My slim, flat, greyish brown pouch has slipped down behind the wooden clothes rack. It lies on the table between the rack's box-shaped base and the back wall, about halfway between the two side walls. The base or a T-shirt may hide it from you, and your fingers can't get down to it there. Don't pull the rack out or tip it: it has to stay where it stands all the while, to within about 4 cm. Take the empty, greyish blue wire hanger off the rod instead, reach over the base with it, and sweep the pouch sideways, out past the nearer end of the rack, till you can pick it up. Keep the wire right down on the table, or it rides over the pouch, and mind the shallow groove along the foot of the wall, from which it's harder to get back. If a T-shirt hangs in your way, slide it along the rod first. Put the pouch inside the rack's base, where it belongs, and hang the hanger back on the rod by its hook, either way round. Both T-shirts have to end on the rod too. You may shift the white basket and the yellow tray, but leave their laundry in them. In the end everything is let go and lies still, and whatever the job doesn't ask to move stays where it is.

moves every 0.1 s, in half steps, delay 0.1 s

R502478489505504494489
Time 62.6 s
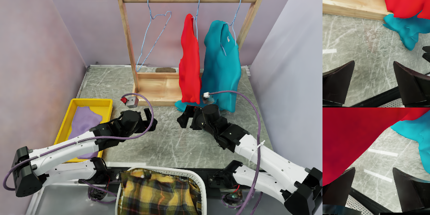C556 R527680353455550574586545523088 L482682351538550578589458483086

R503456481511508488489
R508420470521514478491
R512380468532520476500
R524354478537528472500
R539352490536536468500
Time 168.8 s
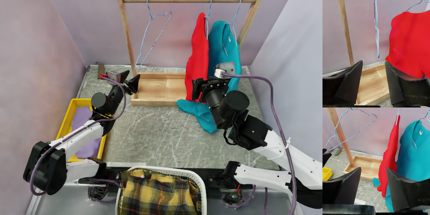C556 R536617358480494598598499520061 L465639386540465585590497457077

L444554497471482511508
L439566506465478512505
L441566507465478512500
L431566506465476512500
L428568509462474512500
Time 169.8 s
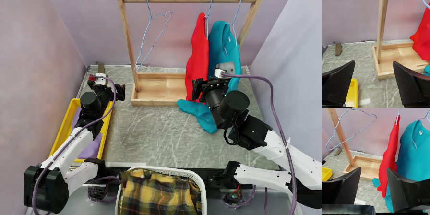C556 R536617358480494598598499520061 L440658390517500599599498483085

L452530553482490503500
L452526560484492501500
L469510546488494501500
L470504548491496501500
L469502551493496500500
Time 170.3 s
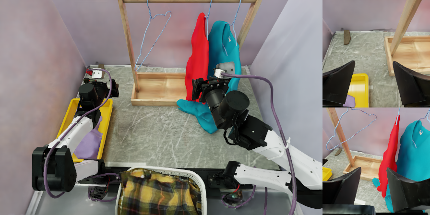C556 R536617358480494598598499520061 L431668399510514599600497491085

L457512564488492501500
L463510552491494501500
L465510551491494501500
L464508554491494501500
L454514566488492501500
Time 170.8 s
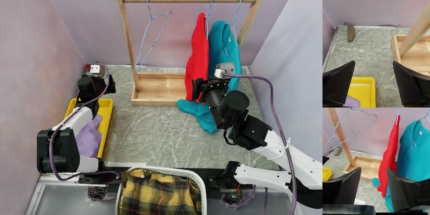C556 R536617358480494598598499520061 L423674409504522597600497496085

L464510554491494501500
L465516551488494501500
L464516554488494501500
L455518568488492501500
L463514552491494501500
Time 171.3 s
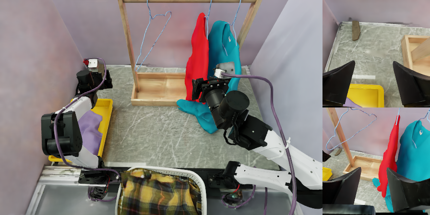C556 R536617358480494598598499520061 L415680420499531595600497502085

L465520551491494501500
L467520554491496501500
L460520572494494502500
L457528579494494502500
L460534576496494501500
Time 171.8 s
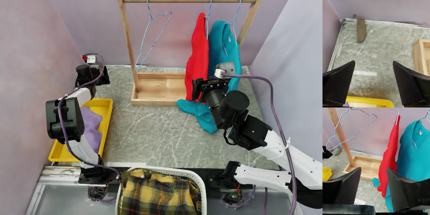C556 R536617358480494598598499520061 L407688431495537593600498506085

L465530576
L466528577500496500500
L466524580
L467520582503496500500
L468522581
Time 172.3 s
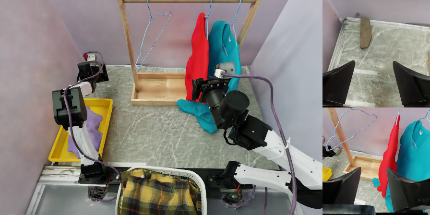C556 R536617358480494598598499520061 L400697445492539592600498509085

L468524581503496500500
L468526576
L468528573500496500500
L471526564
L476520556498496501500
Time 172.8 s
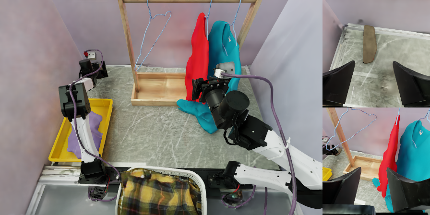C556 R536617358480494598598499520061 L395705459491539592599498511085

L480514545
L487506531
L487504526
L486502522
L486500525500496500500
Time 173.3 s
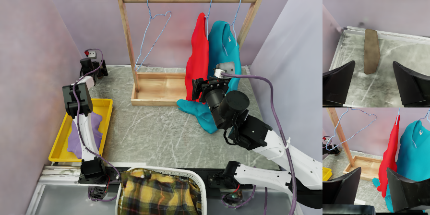C556 R536617358480494598598499520061 L392709466490539592599498511085

L486502522
L488502521
L489502520
L488502518
L490500514
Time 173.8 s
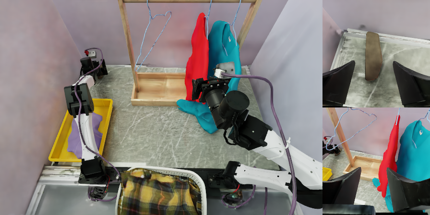C556 R536617358480494598598499520061 L391711469490539591599498512085

L492496510
L493492507
L496488508
L496488508
L496490508
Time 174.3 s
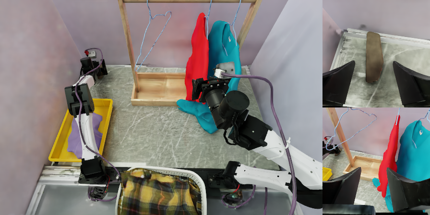C556 R536617358480494598598499520061 L390711470490540591599498512085

L496492505
L497496502
hold
hold
hold
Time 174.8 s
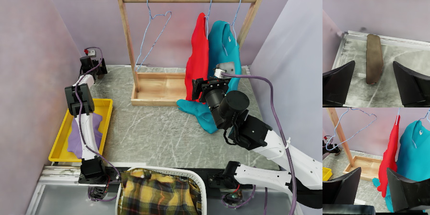C556 R536617358480494598598499520061 L390710471490539591599498512085

hold
hold
hold
hold
L499506506501498502489
L499516513501498502489
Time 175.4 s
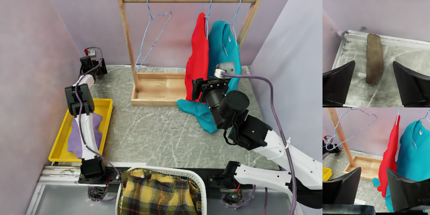C556 R536617358480494598598499520061 L390711471489540591599498513083

L497528519502498503491
L499540523
L500546522502498503500
L503542522
L505534518507500503500
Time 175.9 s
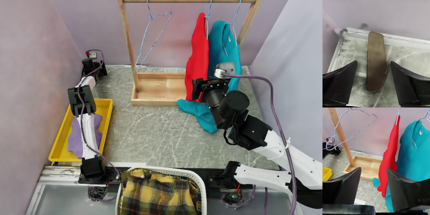C556 R536617358480494598598499520061 L388720473487541590599499515074

L509526516508500504500
L512534506
L514542502
L516542499
L517542496494502499500
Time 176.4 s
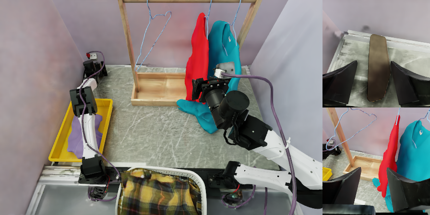C556 R536617358480494598598499520061 L387720476485534593599500516074

L517542493492504499500
L519542492492504499500
L519542492491504497460
L518542490491504497460
L518542490491502497460
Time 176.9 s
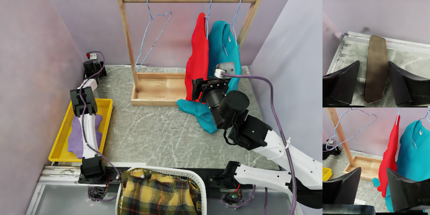C556 R536617358480494598598499520061 L387720477485533593599500516045

L515542490489502498460
L509540489489502498460
L509540489489502498460
L507526485489502498490
L506512484489500498490
L505494479489500498490
L504476475489500498490
L504456471489500498490
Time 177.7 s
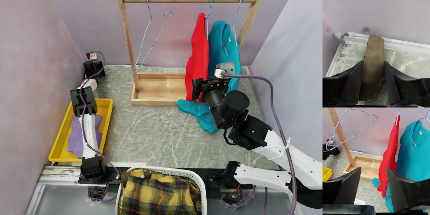C556 R536617358480494598598499520061 L387720476485533593599500516044

L503438469491500497490
L501426473492500499490
L500412478
L499414488
L500416493
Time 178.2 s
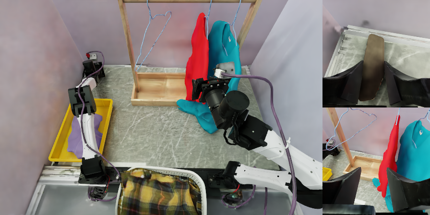C556 R536617358480494598598499520061 L388719472486541590599500516044

L499418498508502501490
L500418500509502503490
L498418501509502503490
L501418502509502503490
L500420503511502502490
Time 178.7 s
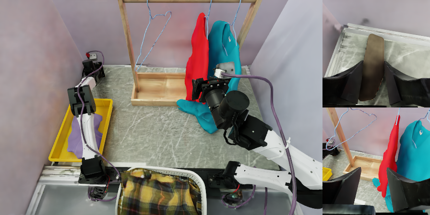C556 R536617358480494598598499520061 L388719471486543589599500516044

L499422508514502502490
L498426514517502503490
L495436518518500505490
L496454515514500502490
L495474513509500503490
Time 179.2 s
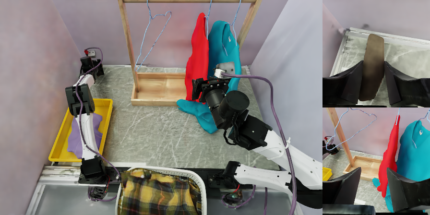C556 R536617358480494598598499520061 L389711471487541590599500515044

L497488509507500503490
L496492508
L497492507
L498496504
hold
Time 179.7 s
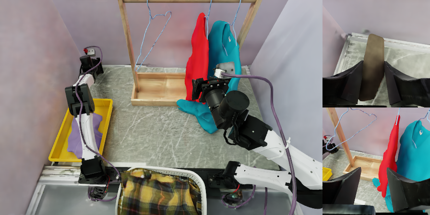C556 R536617358480494598598499520061 L388709472486538592599500515044

hold
hold
hold
L498504501
L498506501
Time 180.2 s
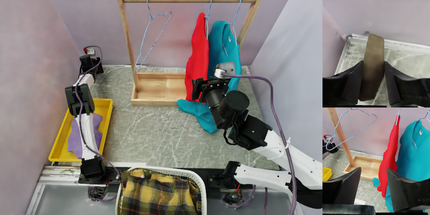C556 R536617358480494598598499520061 L388708472486537592599500515044

L500506500
L499512498
L499516496
L499516496
L514508475496502498490
L530500452496504498490
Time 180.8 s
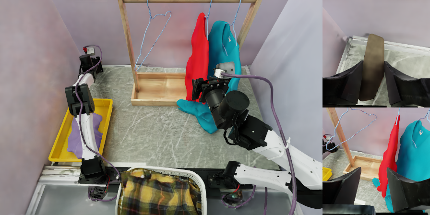C556 R536617358480494598598499520061 L388707472486536592599500515044

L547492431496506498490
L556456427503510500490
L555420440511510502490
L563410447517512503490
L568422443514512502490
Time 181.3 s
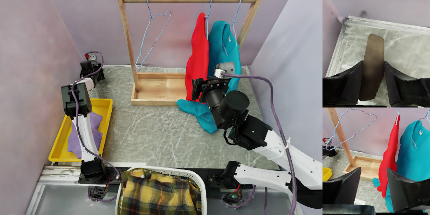C556 R536617358480494598598499520061 L394708457488542590599500513044

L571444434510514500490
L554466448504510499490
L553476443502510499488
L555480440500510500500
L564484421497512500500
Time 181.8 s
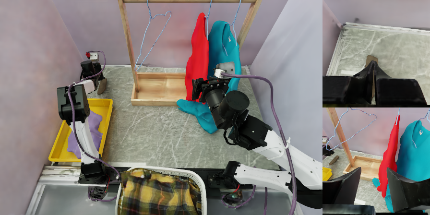C556 R536617358480494598598499520061 L403699447493538592600500508000

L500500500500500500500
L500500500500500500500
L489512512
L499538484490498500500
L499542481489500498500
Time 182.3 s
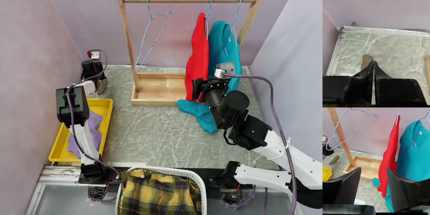C556 R536617358480494598598499520061 L406694447494534594600501506000

L499542481489500498500
L499542481489500498500
L499542481489498498500
L499536484489500498500
L498524490494500499500
L497514495
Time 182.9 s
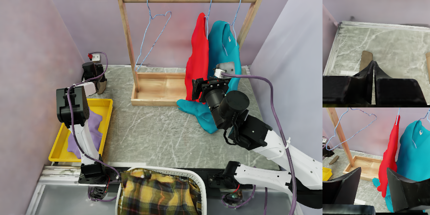C556 R536617358480494598598499520061 L406698445495537593600500506000

L498512497
L500506500
hold
hold
L498510497497500500540
L492518491494502499540
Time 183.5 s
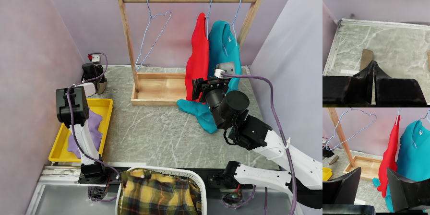C556 R536617358480494598598499520061 L406699444494538592600500506006

L486532483493502500540
L480542475490502500540
L484540477492502499540
L489532484494504499532
L492526489494504499509
